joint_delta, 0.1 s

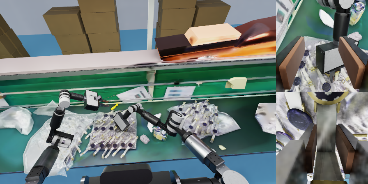R joints -18 112 21 -26 87 68 88, 529 147 48, -10 55 -83, -77 -57 -29, 17. L joints -150 -82 120 -100 -70 93 13, 578 162 352, 16 -76 -63, -98 -20 0, 34. Camera -58 -39 1146, 68 -3 -73, -7 -100 -2

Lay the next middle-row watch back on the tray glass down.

R499504501506500499496494 L500500500500500500500501
